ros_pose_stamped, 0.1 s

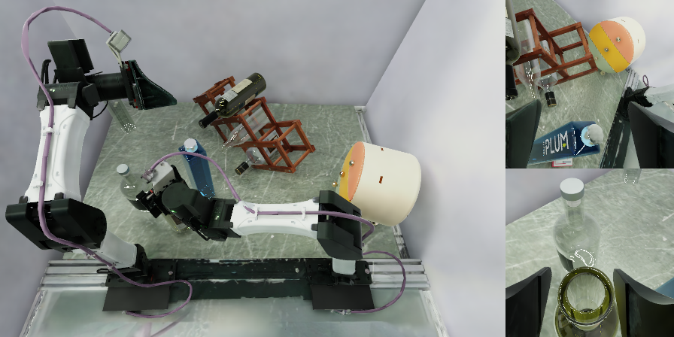R 183 233 235, 61 76 -20, 78 -63 0, 58. L 353 184 408, 35 -93 -13, -74 -36 57, 85. Camera -126 -3 854, 52 -4 -85, -1 -100 4
right_pose: {position: {x: 0.1826, y: 0.2335, z: 0.2353}, orientation: {x: -0.697, y: -0.336, z: -0.572, w: 0.272}}
right_gripper: {position: 0.0583}
left_pose: {position: {x: 0.3525, y: 0.1837, z: 0.4083}, orientation: {x: 0.717, y: -0.222, z: 0.406, w: 0.521}}
left_gripper: {position: 0.0846}

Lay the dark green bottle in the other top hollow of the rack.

right_pose: {position: {x: 0.1849, y: 0.2333, z: 0.2345}, orientation: {x: -0.697, y: -0.338, z: -0.574, w: 0.266}}
right_gripper: {position: 0.0155}
left_pose: {position: {x: 0.3525, y: 0.1836, z: 0.4082}, orientation: {x: 0.717, y: -0.223, z: 0.406, w: 0.521}}
left_gripper: {position: 0.0848}
